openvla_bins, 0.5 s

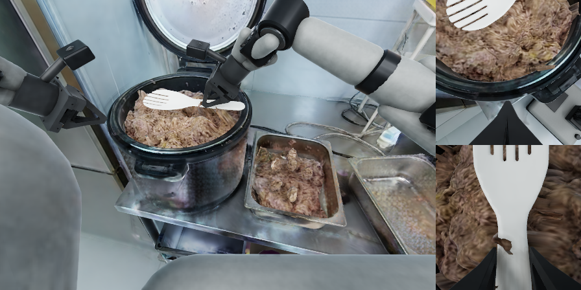R -25 -115 544, -57 47 67, 22 -70 68, 32. L -234 -53 428, 47 23 86, 68 52 -51, 0. Base. Camera 632, 0 -70 -71

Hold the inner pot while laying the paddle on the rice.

112 145 149 129 124 132 0 128 128 128 128 128 128 0 128 128 128
